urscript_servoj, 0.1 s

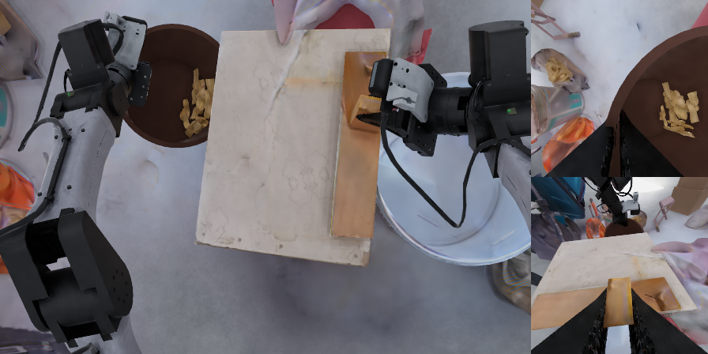R joints 8 128 93 -28 -56 -53, 469 -20 528, 14 85 -50, 98 -21 -8, 21. L joints 13 147 109 -21 -7 29, 576 382 396, 47 22 -85, -17 -93 -34, 6. Camera 299 -6 1300, 10 16 -98, 2 -99 -16
servoj([0.1436, 2.2296, 1.6144, -0.4820, -0.9783, -0.9255]) # right
rq_move(197) # right
servoj([0.2268, 2.5642, 1.9028, -0.3706, -0.1213, 0.5102]) # left
rq_move(240) # left

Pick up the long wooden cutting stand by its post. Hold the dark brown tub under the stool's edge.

servoj([0.1435, 2.2294, 1.6138, -0.4791, -0.9782, -0.9207]) # right
rq_move(255) # right
rq_move(255) # left
